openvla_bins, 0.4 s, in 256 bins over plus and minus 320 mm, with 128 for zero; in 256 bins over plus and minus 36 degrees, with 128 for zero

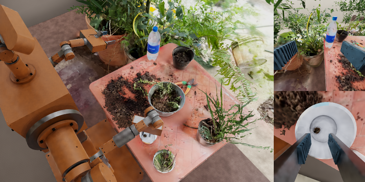R 54 244 1172, -1 54 84, 96 23 -13, 33. L -172 -333 1274, 76 -29 58, 59 69 -42, 88. Camera 1189, 0 -53 -85

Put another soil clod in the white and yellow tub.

129 120 115 128 129 128 94 128 128 128 128 128 128 255
